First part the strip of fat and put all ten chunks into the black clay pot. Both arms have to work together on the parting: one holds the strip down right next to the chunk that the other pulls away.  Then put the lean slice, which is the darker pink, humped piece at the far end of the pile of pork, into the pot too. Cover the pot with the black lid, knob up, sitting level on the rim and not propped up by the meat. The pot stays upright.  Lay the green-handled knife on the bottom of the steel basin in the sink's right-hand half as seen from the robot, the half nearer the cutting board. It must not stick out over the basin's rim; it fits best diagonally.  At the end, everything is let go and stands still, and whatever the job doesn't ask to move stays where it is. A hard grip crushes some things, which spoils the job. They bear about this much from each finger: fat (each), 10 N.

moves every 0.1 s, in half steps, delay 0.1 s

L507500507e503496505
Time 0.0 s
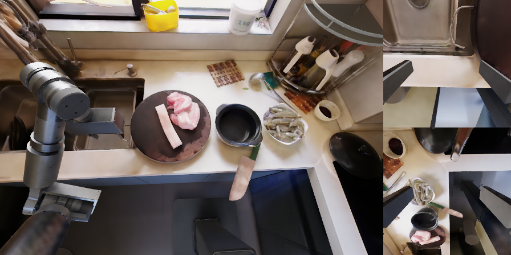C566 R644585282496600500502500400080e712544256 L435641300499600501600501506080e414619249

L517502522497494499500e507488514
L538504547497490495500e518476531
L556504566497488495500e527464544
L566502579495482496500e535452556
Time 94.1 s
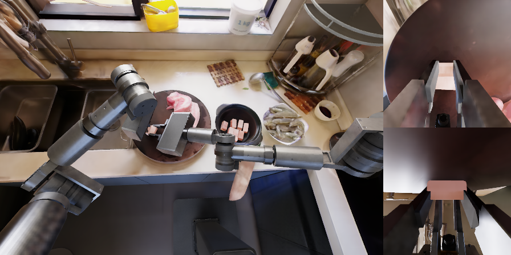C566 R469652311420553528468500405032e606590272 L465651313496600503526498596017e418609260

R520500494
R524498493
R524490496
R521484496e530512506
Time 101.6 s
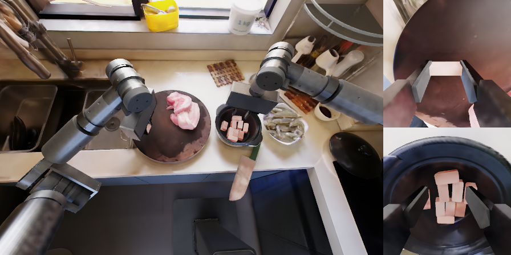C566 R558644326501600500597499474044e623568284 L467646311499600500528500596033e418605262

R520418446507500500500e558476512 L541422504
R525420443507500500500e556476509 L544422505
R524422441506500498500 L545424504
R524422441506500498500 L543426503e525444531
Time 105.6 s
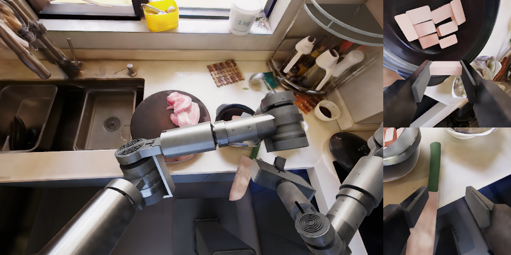C566 R577646279522582554593500462044e626586280 L565637310526594524550466580032e474594271

hold
L500510500
L500520500
L500526500e510538479
L500526500e516546473
L503526493
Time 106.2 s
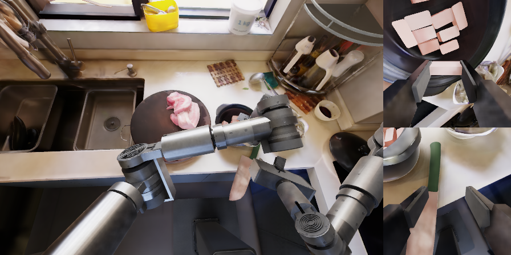C566 R577646279522582554593500462044e626586280 L565642311525594525550466580032e475598269

L503526493
L500526500
L500526500e508532480
L499524498e512534475
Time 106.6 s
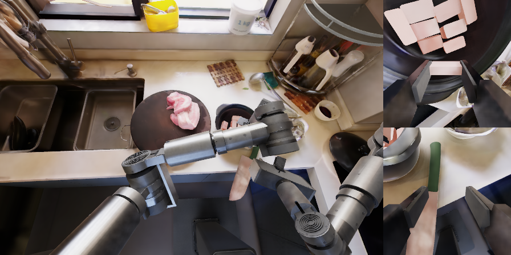C566 R577646279522582554593500462044e626586280 L565646311525594525550466580032e476602266

L503526493
L502522496
L500518500
L500510500500500500512e505514489
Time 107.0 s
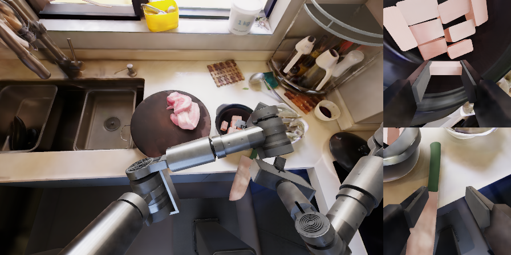C566 R577646279522582554593500462044e626586280 L565651311526594524549466580032e477607263

L499502498500500500512e506512491
hold
hold
hold
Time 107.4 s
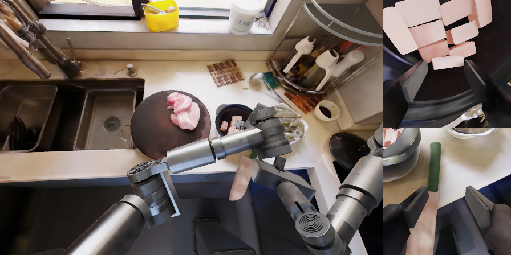C566 R577646279522582554593500462044e626586280 L565652311525594524549466580044e478608262

hold
L500480500
L500460500
L491432508495500503511
L482412512489498509511
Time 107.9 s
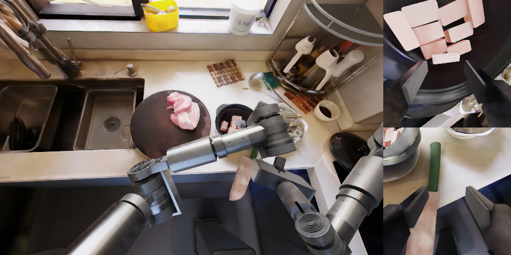C566 R577646279522582554593500462044e626586280 L563645310524595522550469581052e479603265

L476420518490496514520
L469436523488496515517
L473454520490498514512
L480464520495498511508
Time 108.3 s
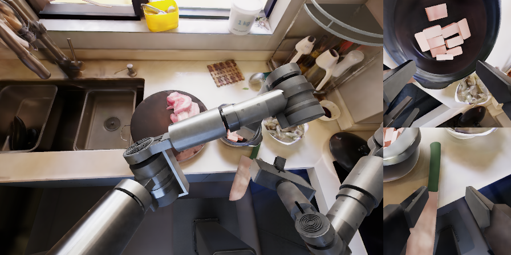C566 R577646279522582554593500462044e626586280 L559633313515598513551481584075e480588271

L487480513
L496492505
hold
hold
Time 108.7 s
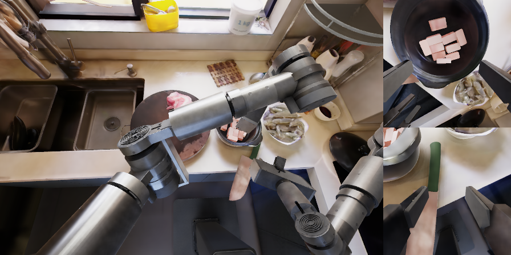C566 R577646279522582554593500462044e626586280 L556629315511599512551484585079e480580274

L487502513e494498502
L452508546498498504500e480498506
L405514582497496507500e464498511
L361518606497496509500e446498516
L327522612494494509500e434494517
